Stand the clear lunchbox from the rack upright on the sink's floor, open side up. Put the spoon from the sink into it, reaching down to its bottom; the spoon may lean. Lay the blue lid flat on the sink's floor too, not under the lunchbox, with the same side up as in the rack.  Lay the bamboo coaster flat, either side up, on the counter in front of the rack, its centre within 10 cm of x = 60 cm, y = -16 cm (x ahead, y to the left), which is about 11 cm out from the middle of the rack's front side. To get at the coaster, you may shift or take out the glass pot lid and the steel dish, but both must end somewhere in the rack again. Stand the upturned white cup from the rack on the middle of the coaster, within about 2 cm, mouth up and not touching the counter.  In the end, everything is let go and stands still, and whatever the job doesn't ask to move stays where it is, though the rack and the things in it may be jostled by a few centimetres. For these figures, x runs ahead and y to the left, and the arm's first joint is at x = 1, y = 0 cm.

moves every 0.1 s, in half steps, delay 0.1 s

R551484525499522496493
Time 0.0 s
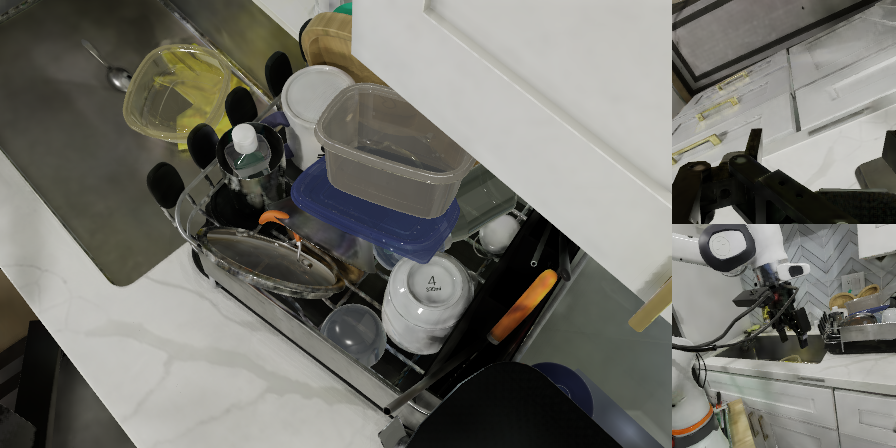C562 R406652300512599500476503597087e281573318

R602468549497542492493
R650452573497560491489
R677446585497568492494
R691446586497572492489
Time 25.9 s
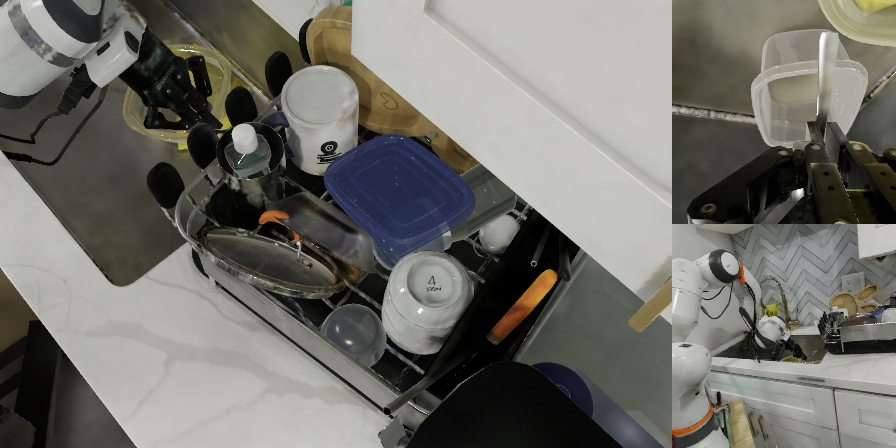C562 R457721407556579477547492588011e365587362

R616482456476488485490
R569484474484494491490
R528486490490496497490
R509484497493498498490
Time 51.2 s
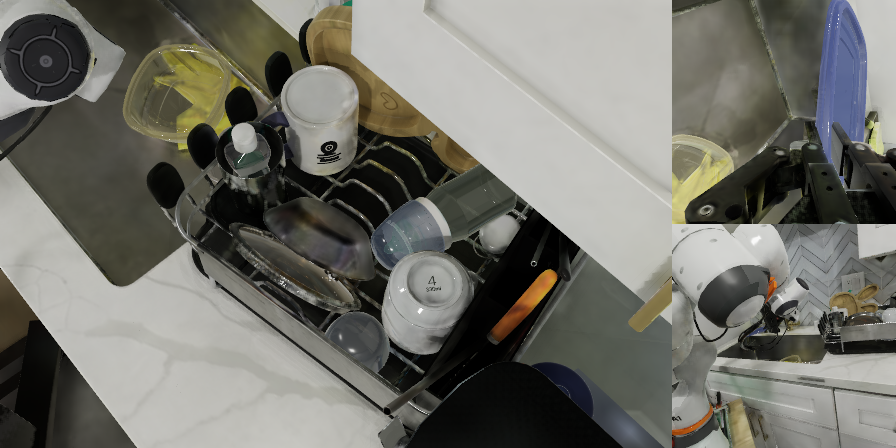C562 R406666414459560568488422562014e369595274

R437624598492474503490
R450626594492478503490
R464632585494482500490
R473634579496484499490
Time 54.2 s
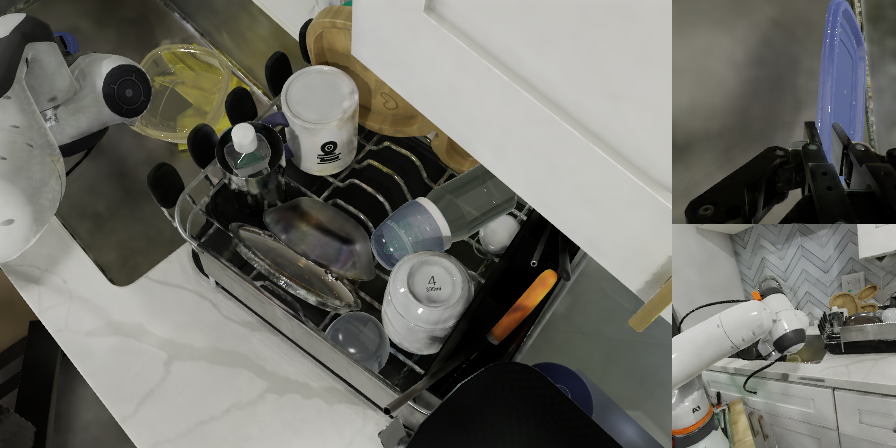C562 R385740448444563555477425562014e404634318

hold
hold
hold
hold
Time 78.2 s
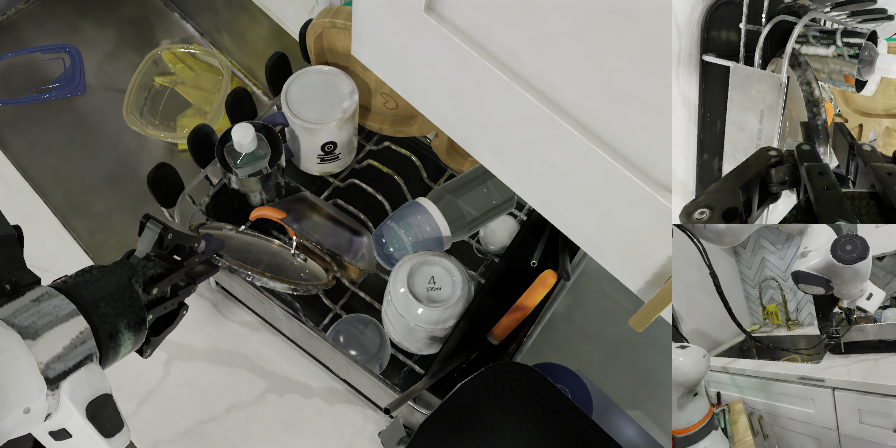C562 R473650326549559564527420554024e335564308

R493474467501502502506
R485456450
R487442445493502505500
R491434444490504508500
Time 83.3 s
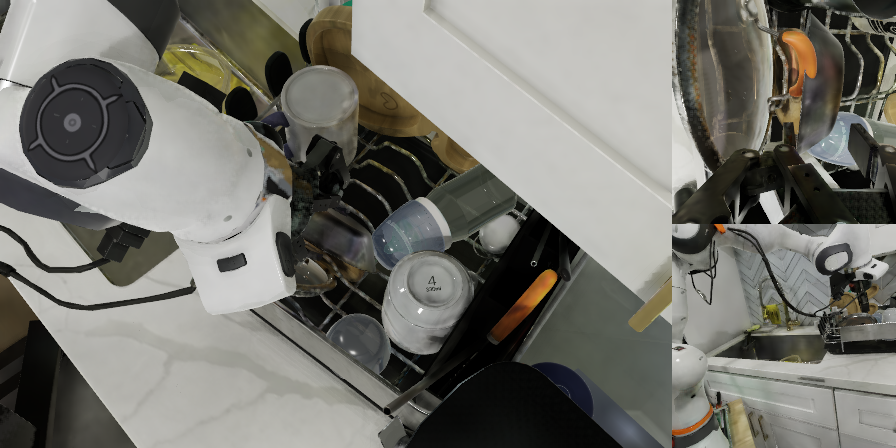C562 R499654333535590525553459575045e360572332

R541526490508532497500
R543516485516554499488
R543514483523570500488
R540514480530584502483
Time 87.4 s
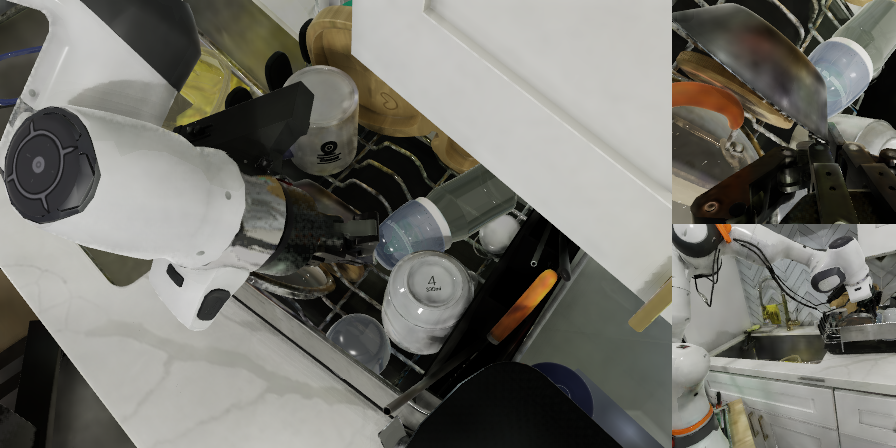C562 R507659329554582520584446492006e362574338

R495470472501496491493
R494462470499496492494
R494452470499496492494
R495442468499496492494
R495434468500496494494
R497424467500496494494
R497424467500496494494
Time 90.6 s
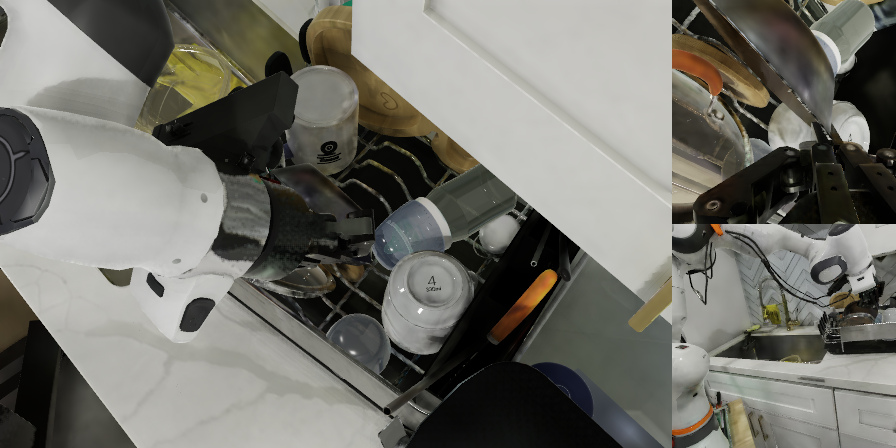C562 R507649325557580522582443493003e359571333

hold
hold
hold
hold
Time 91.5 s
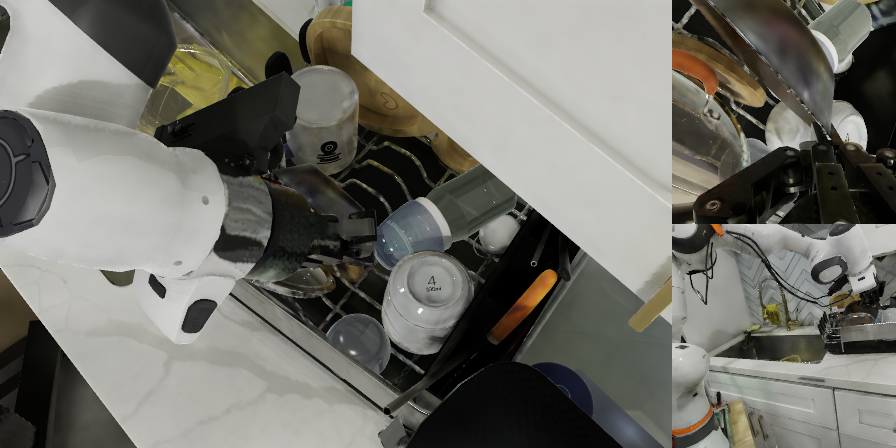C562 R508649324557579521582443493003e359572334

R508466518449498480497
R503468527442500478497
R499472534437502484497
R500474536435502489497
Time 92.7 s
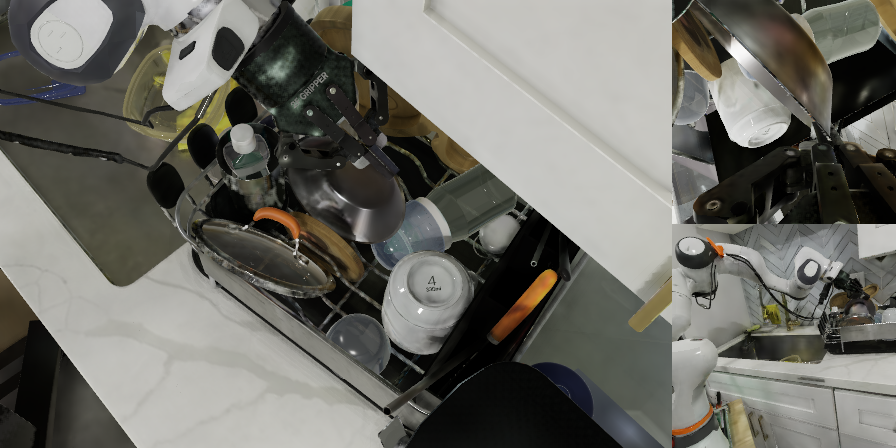C562 R514641342566566463572460557003e356585367

R510518524453488516497
R505512509470494510497
R501506497483498506497
R499502492491500503497
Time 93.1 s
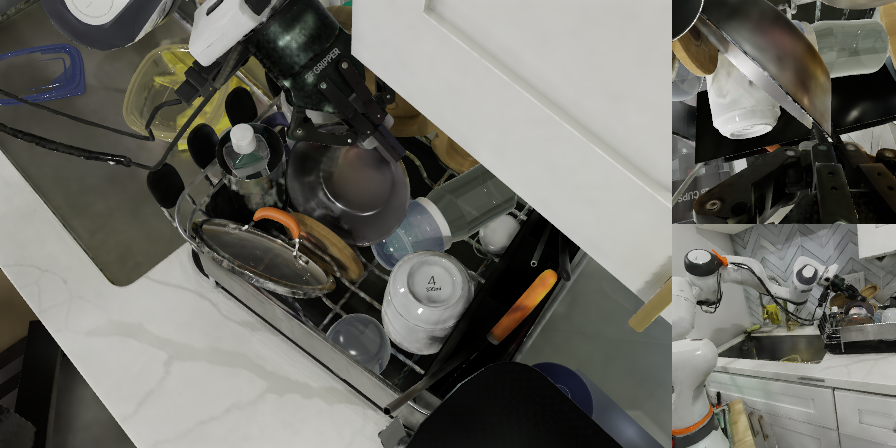C562 R515643347564561454570478568003e357592374

R502504493493500505517
R502508495495500504517
R503508497497500503515
R502506499497500503505
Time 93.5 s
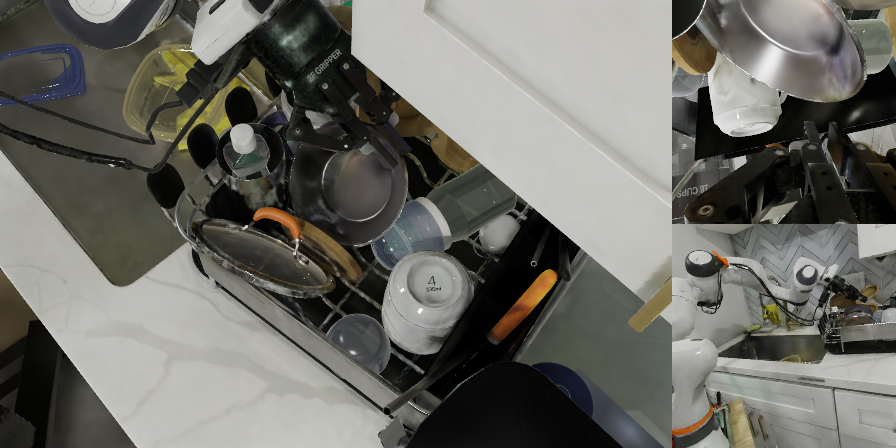C562 R515644346564560452570481569017e358593374

R501504502
R501504502
hold
hold
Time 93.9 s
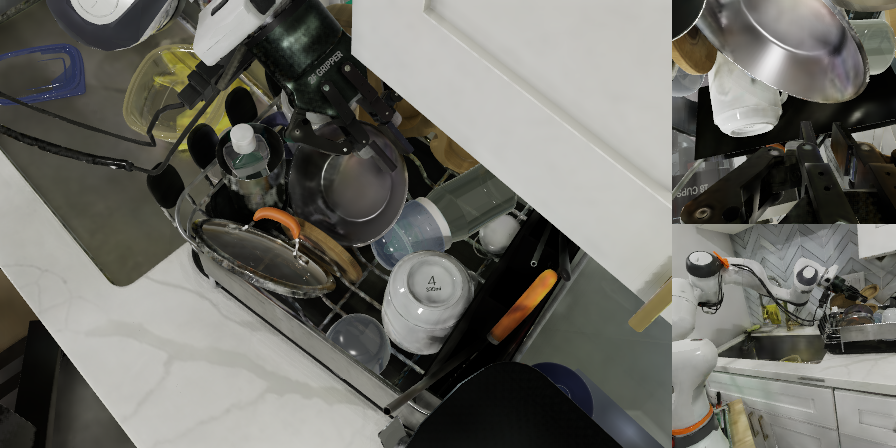C562 R516644346564560452570482569019e358593375

hold
hold
hold
hold
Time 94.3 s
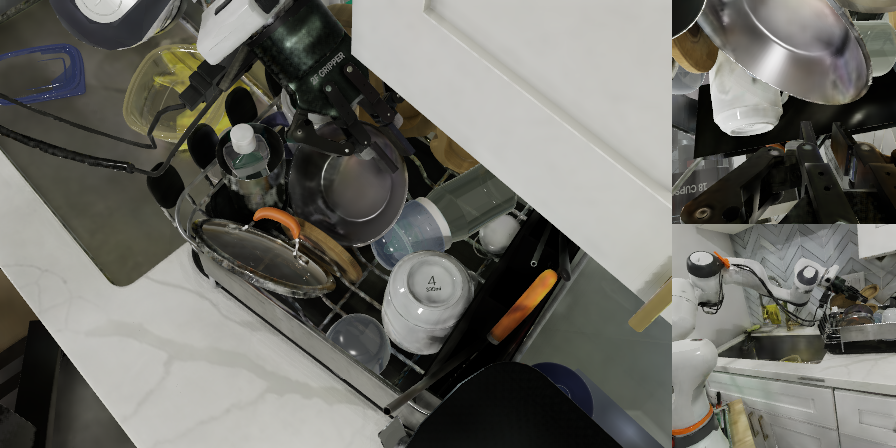C562 R516645346563560451570484570019e358593374

R497500503
R497500503
hold
hold
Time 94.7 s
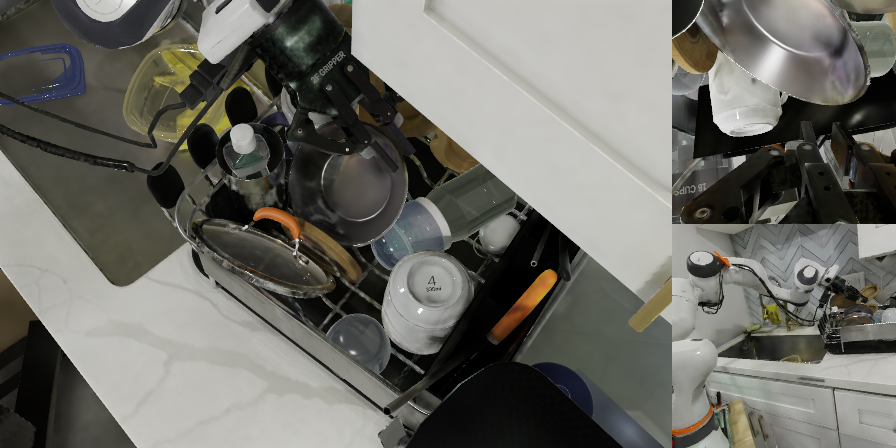C562 R516645346563560451570483570019e358593374

hold
hold
hold
hold
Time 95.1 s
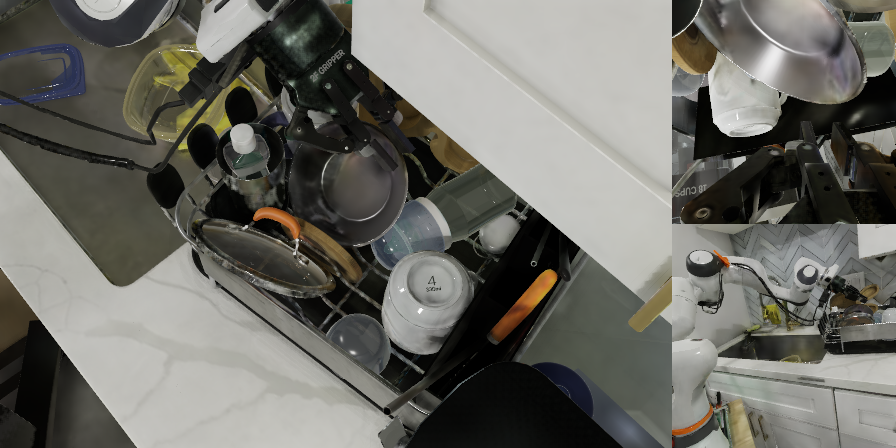C562 R516644347563561452570483569019e358592373

hold
R479500477510496511500
R460498459522490522500
R442496442532484531507
R429494436539478539507
R429498446544476542507
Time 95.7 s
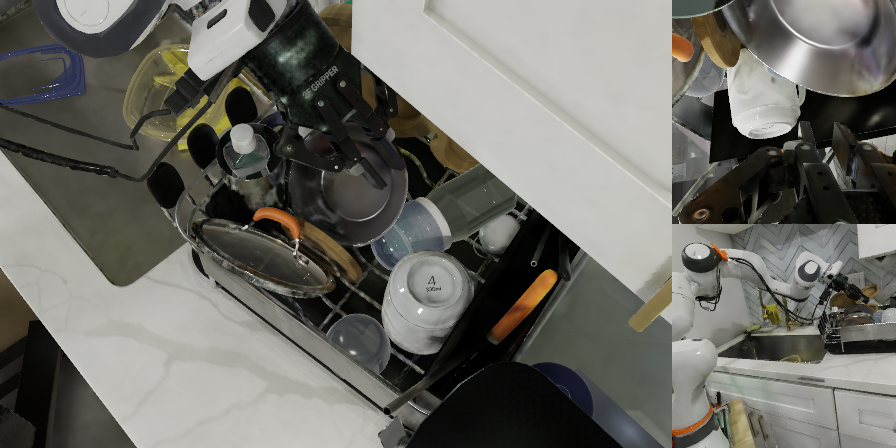C562 R512644340558568456571484568024e358586366

R432504462549474542500
R445512481549474542500
R457516492548474541500
R471516495545474537500
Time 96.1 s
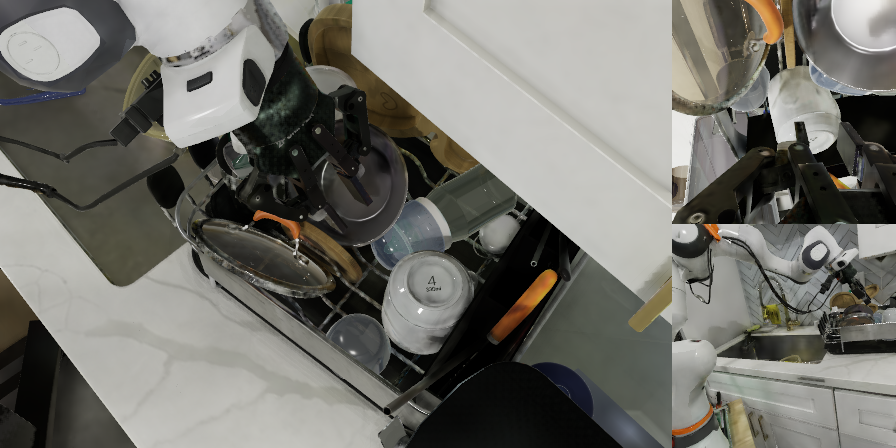C562 R503643331545586476569484571029e356574347

R482518496542476536500
R488522496538478536505
R494526494536478536505
R501536496530480532500
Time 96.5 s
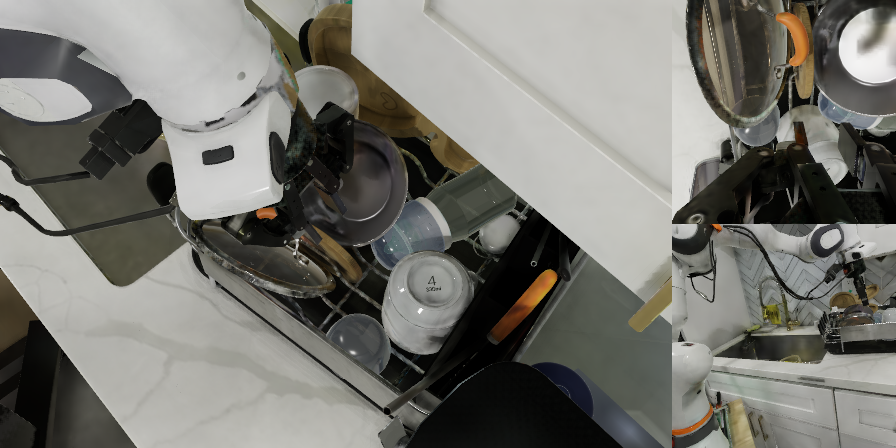C562 R498643329528596501565480573032e359573338

R511548496524484528500
R522566501518488521500
R525578506512490515500
R528570507506492511500
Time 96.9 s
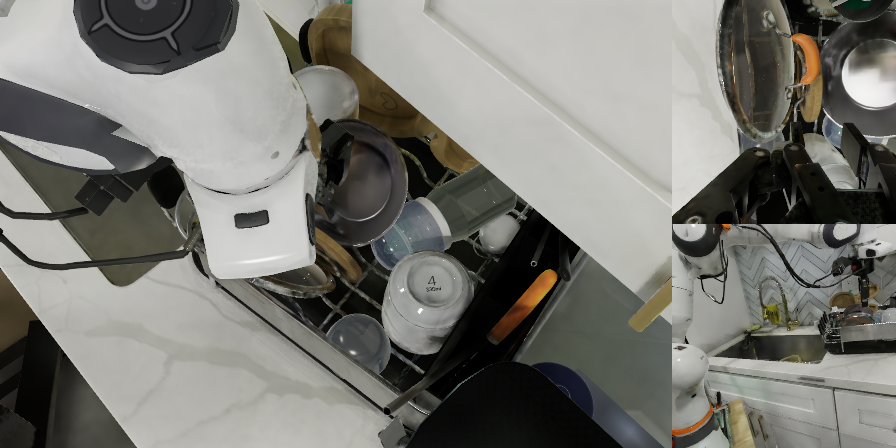C562 R495643328516598515563478575034e365575335

R525556506502494506500
R522542503
R520532502
R517530500
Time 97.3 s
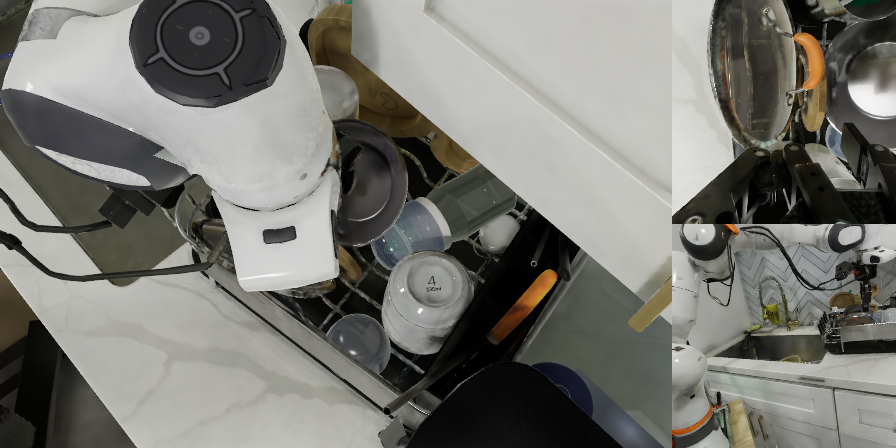C562 R496648329512598517562479576034e370579336

R515530499
R514530497
R512524498
R508514497
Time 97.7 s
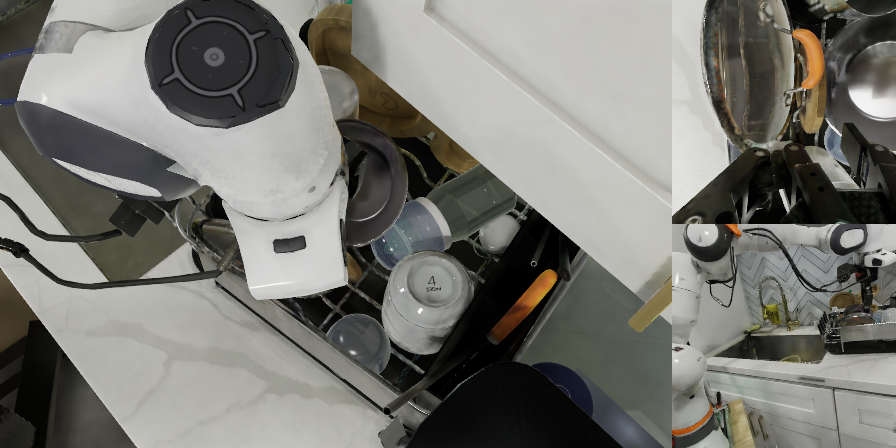C562 R497650329511598519561478576034e371580337

R504502499
R499494498
R496492499
R496492501
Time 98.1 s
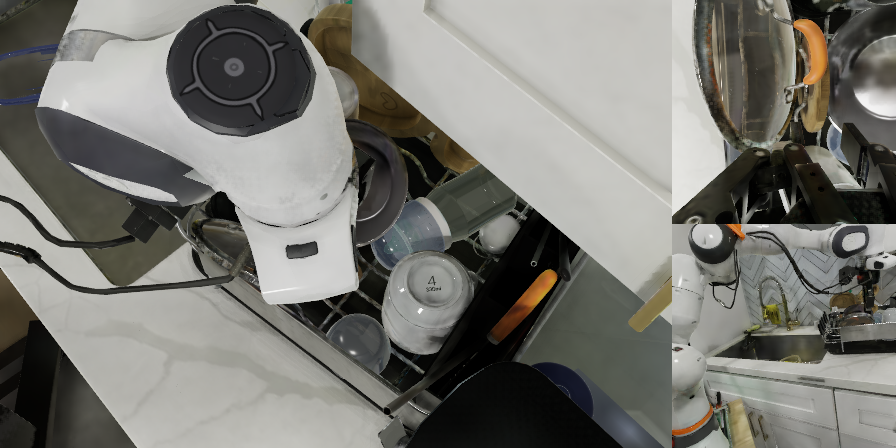C562 R499653329511598518561479576034e373582338

R495496504
R495498504
R495500504
R495500504
R494500502
R494500502
R494500500
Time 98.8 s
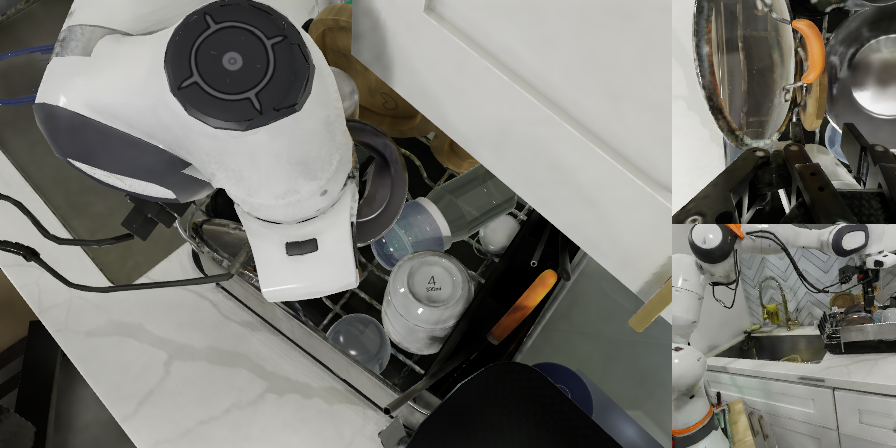C562 R499652329511598518561479577034e373582338

R494500500
R499516504498502501500
R503530508494502500500
R510542511490502501494
R517550511487502500494
R523554505487502498495
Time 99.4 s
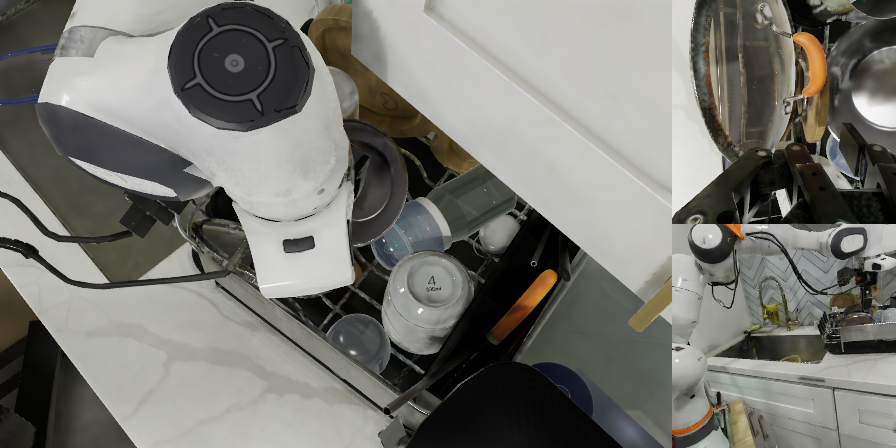C562 R498655331509598518561480577030e373582339

R525556498487504498500
R523554494489504498500
R523548494492504496500
R521536495494504496500
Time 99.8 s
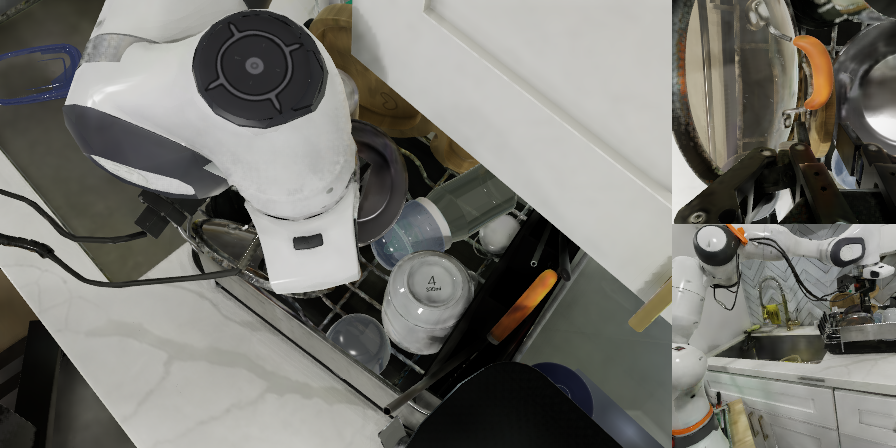C562 R498661332508599515560483578027e374584341

R520524495494504496500
R518514498496504495472
R518512498496504495472
R518512496496504495476
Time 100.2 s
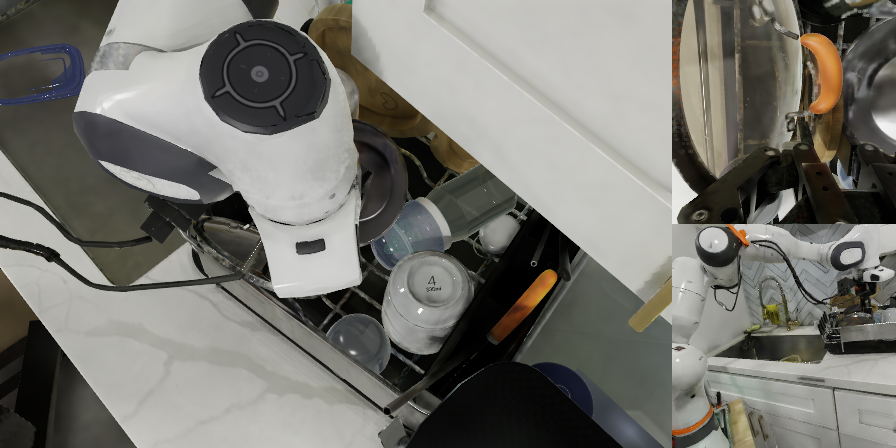C562 R499663332509599514561484578019e375584342

R516512497496504495486
R513512495497504497491
R510514492497502499492
R510514492497502499492
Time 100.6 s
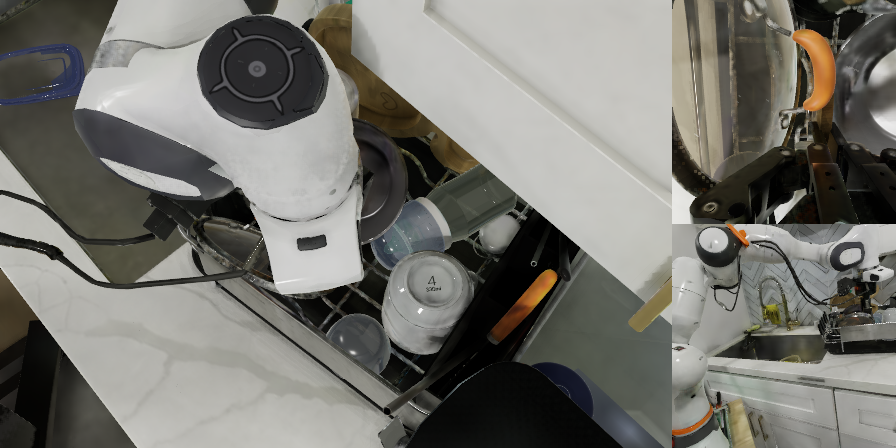C562 R500663332510599514561483578008e375584342

R508514493
R508514493
R508514493
R508514493
R508514493
R508514493
R508514493
R508514493
R508514493
R508512493
R508512493
R508514493
R508512493
R508512493
R508512493
R508512493
R508512493
R509492489
R510472486
R511452482
R512432479
R509414478501500497492
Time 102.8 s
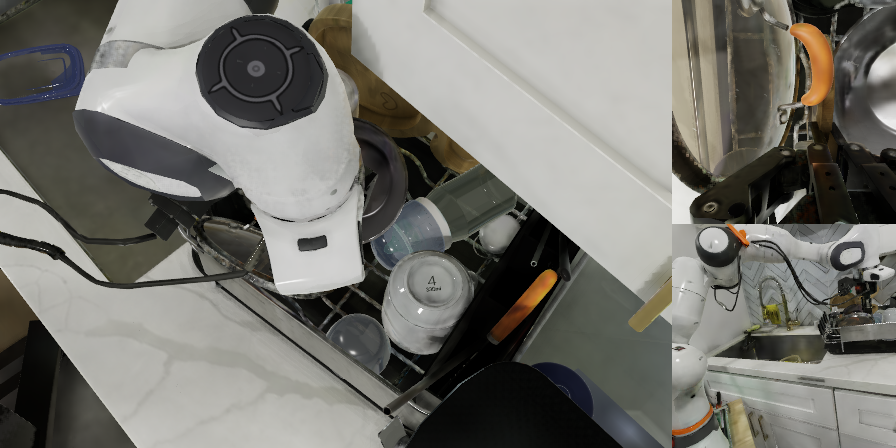C562 R501662331511598513561482577008e375584341

R504402480503500497492
R492386484514498487492
R485370486524496477492
R472366480534496469492
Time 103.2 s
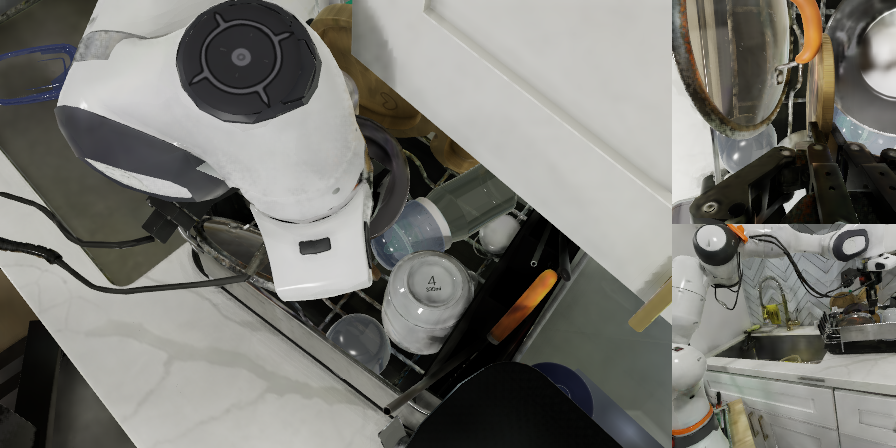C562 R504654328516598514562479576008e375584339

R463370473542494462492
R439398447549494460492
R421424424553496458492
R406446401556496459492
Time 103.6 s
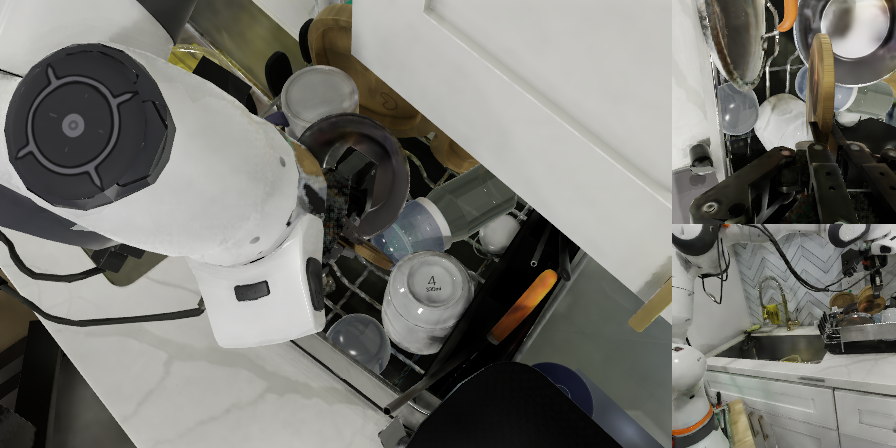C562 R503636320534589529557456569008e364574331

R396458390558498459492
R396464388557498457492
R399464391556498455492
R405486408549498458492
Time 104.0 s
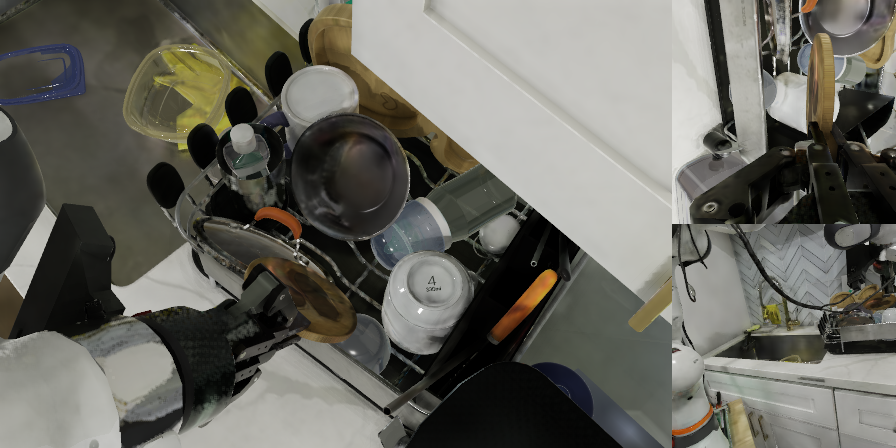C562 R491633300551572548549430552008e352567319

R410504423544496462492
R420538447534494469492
R430564463527492474492
R450588484519492481492
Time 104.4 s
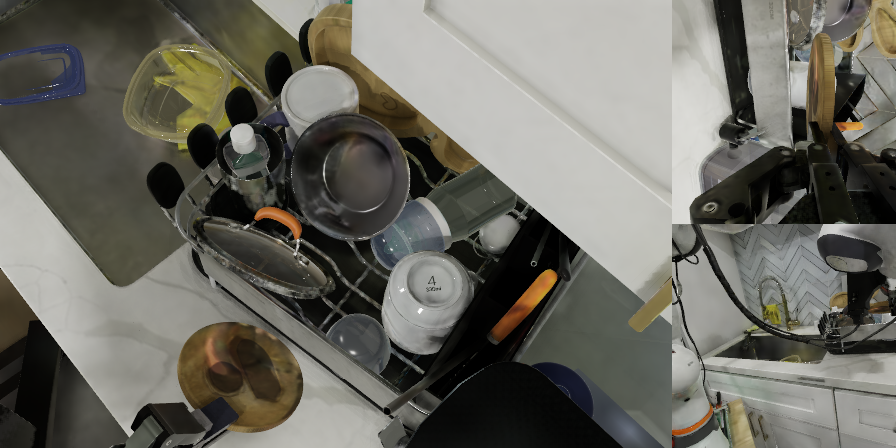C562 R478638285562552558538415536008e347566313

R466604495512492485492
R486614509506492487492
R498620518502492489492
R503622522501494491492
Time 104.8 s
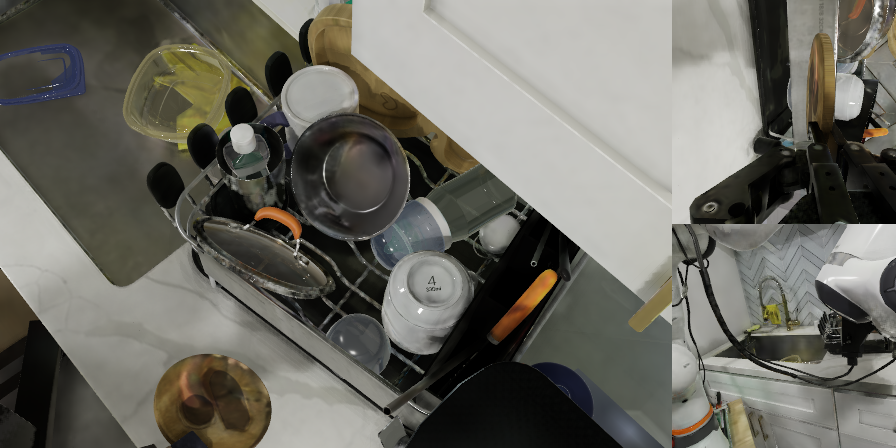C562 R472656283564546562535411530008e353569314

R506622523501494491492
R508576516501492491492
R509532507501492489492
R513490502502494487492
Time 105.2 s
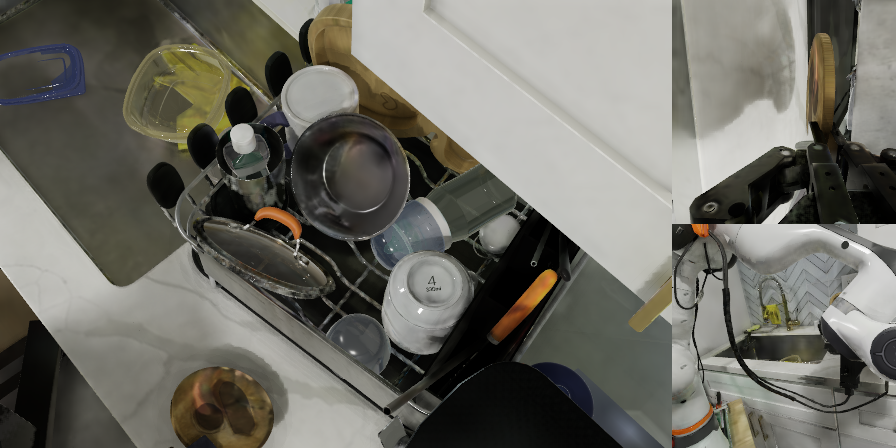C562 R471677286563548561537412531008e365574317

R516464499503494484492
R517456500503494484492
R515456501504494486492
R511464501502494489492
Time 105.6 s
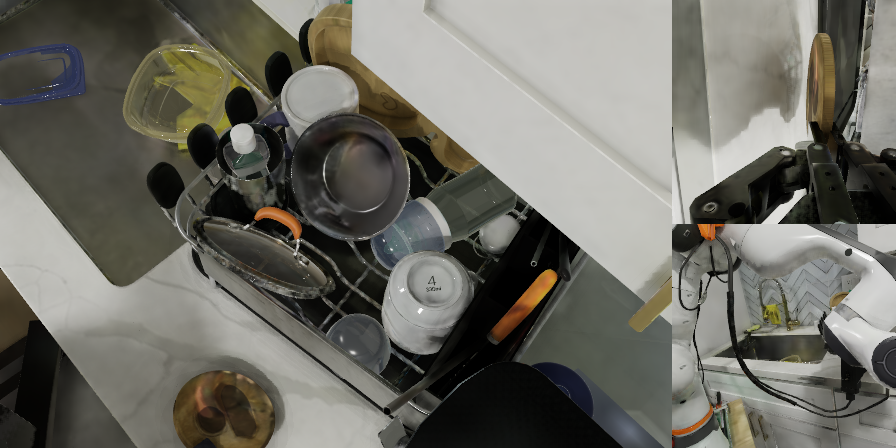C562 R471678286563547562535412531008e368576318

R507476502502496493492
R503488503
R499496504
R497500503
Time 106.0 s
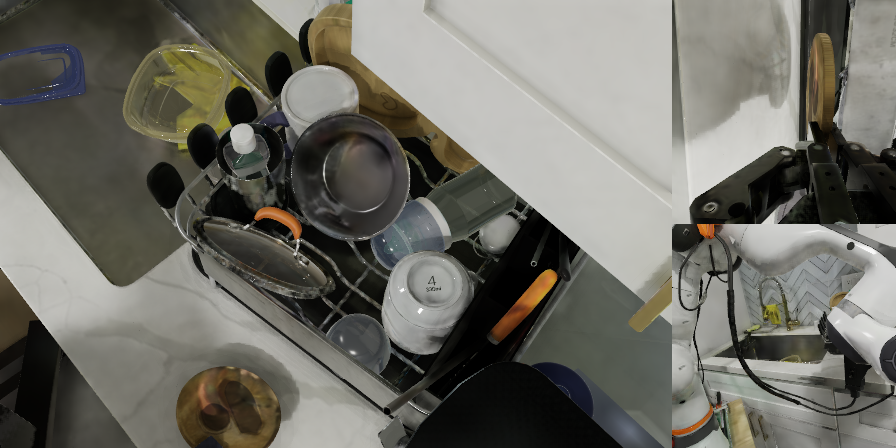C562 R473674286564544564531410531008e368576317

hold
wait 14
R501520497
R503538497
R503546497
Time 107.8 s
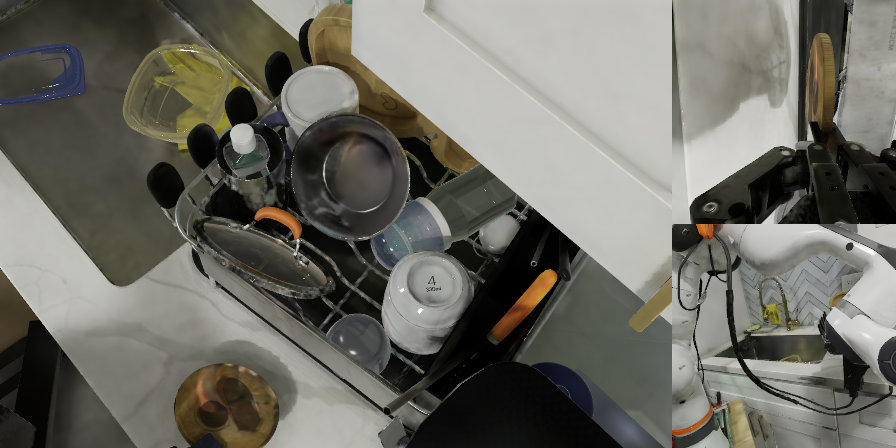C562 R472674287564543564531410531008e367576317

R505550496
R508542497499500498514
R509532495499500498512
R509528495491500510518
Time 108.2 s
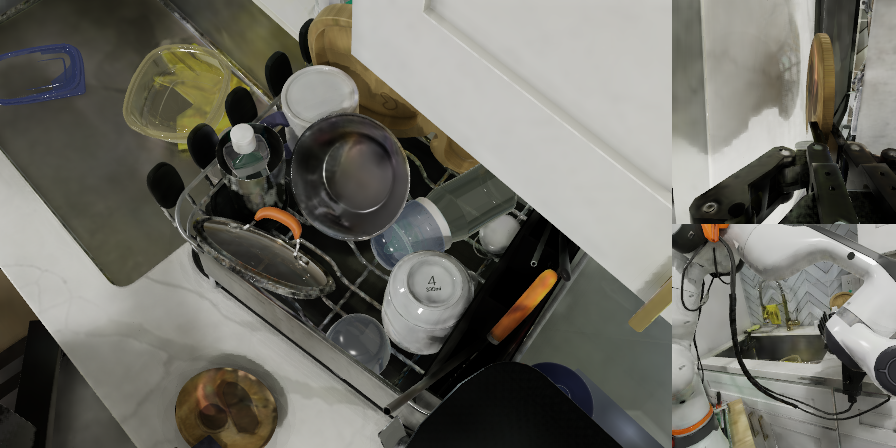C562 R471679287563544563531410531013e369577318

R508530493479500520508
R501536485468500530507
R492534482463498538500
R485518474464498538500
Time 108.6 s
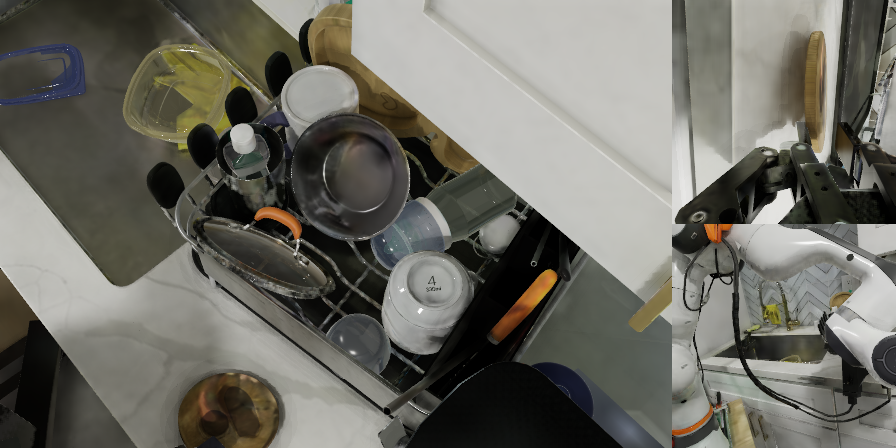C562 R471684286560555559538416539027e369577320

R479506465469500534500
R485498469479502524500
R491496475488502515500
R499498484494502508500
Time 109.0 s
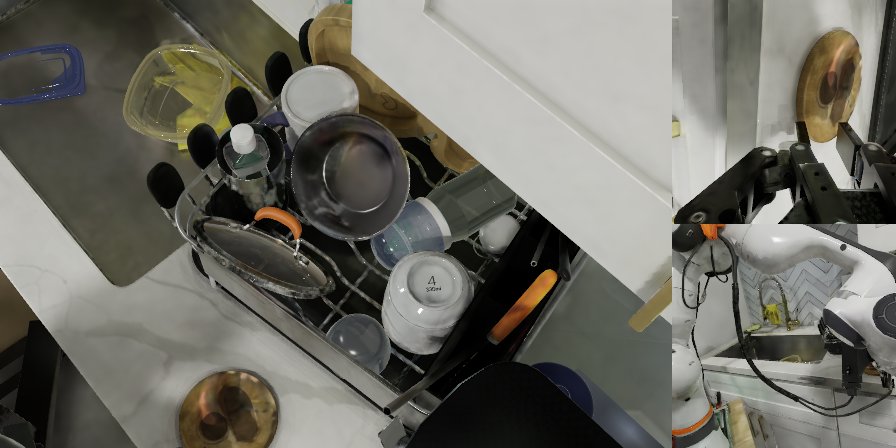C562 R468685284551569551548428550027e367575323

R501500489496502508500
R501502491496502508500
R502502493496502506500
R504500494
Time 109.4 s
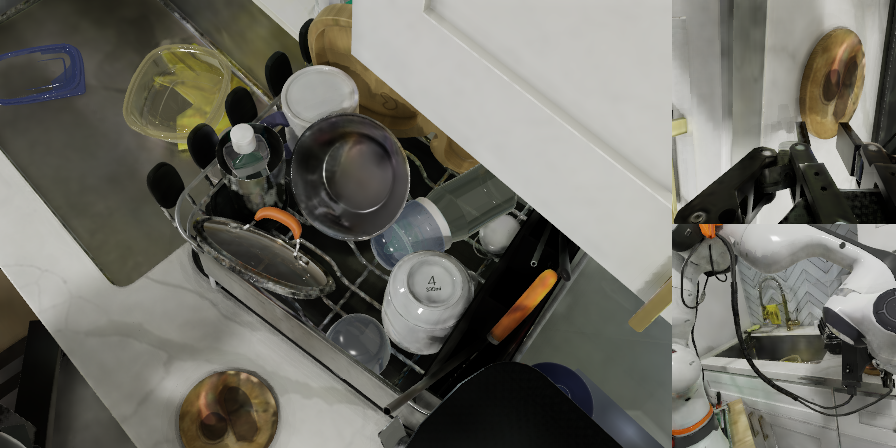C562 R467685282550571549550430551027e366575323

R505498496
R504498499
hold
hold
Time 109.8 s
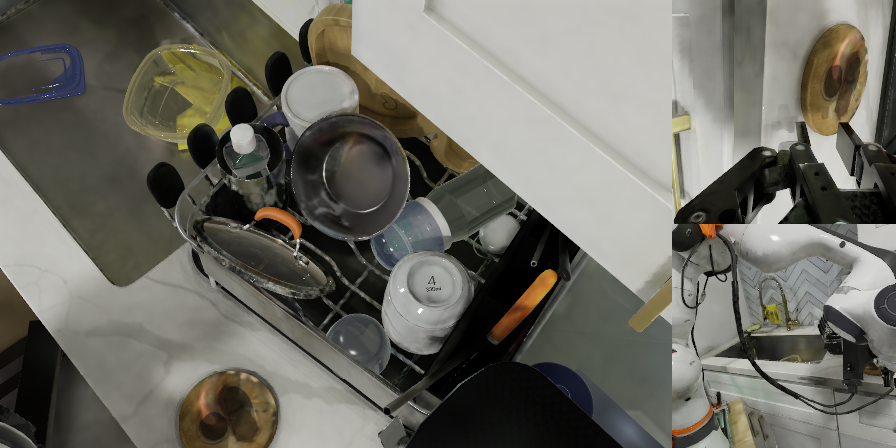C562 R468685282549573548551431552027e366574323

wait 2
R499460498491496499509
R497416497481494500509
R512378504472490497514
R529352517468488494508
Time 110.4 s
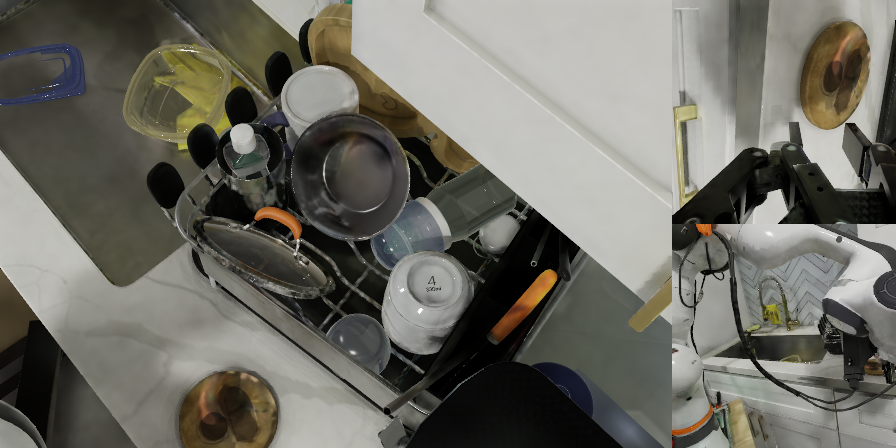C562 R468683280547576545551435556037e364573323

R554352534467486490514
R571362545463486492509
R582376552459484493515
R589386554456484494509
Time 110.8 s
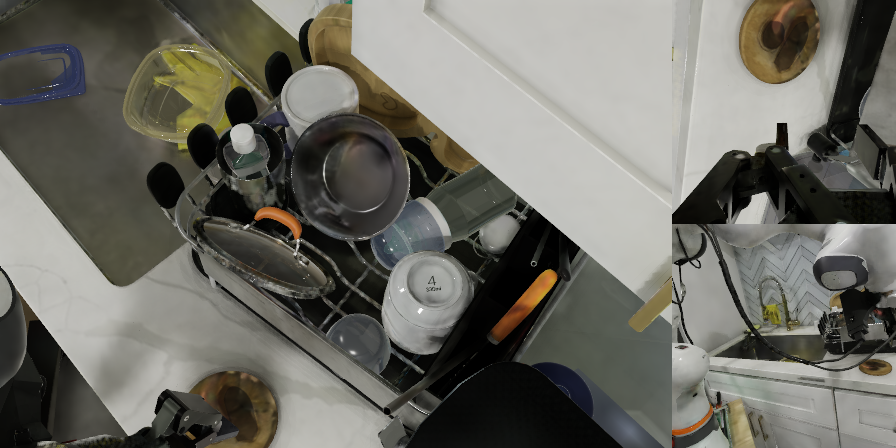C562 R476659284547583530545449573055e349566318

R591404560454484497514
R592420563454486497508
R588450577453488499511
R586476584454488501505
